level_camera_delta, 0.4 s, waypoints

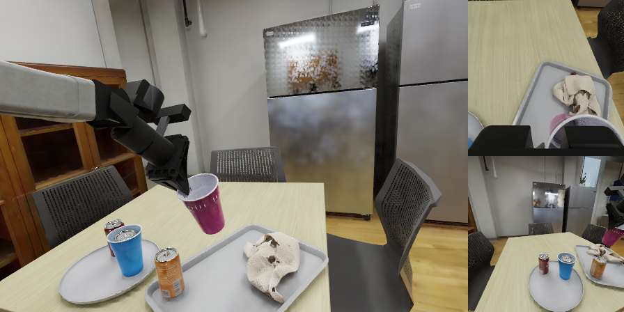R -132 193 517, 39 69 61, 88 -8 -47, 5. Camera 453, -3 23 97, 99 11 0

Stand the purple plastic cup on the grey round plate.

R346498453485463501499
